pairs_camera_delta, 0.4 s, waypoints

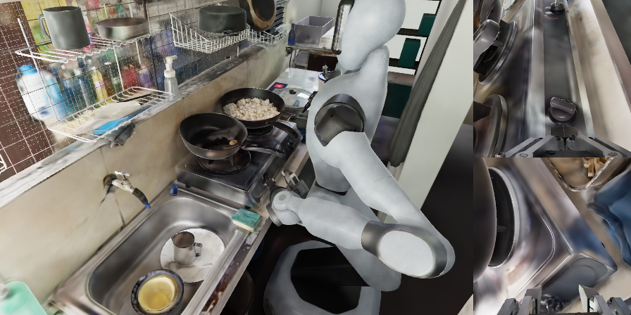R 354 -224 1515, -63 76 16, 67 43 61, 42. L 131 103 1167, -7 -15 99, 56 81 16, 0. Camera 998, 0 -82 -57

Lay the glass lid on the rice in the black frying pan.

R: position x=+6 y=-54 z=+33 rotation rx=+13.6 ry=-4.2 rz=-7.5 grip=+8 | L: position x=+0 y=+0 z=+0 rotation rx=+0.0 ry=+0.1 rz=+0.0
